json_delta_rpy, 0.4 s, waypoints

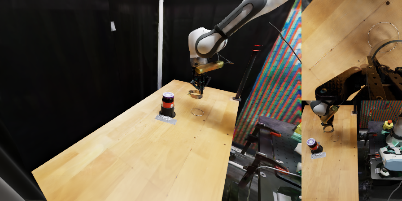R 541 -65 124, -25 -7 -97, 60 77 -21, 4. Camera 347 663 460, 55 -67 -50, -77 -64 0

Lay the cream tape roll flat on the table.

{"arm": {"position": {"x": 91.3, "y": -7.4, "z": -56.4}, "rotation": {"roll": -2.0, "pitch": 0.8, "yaw": -7.6}, "grip": 0.00}}
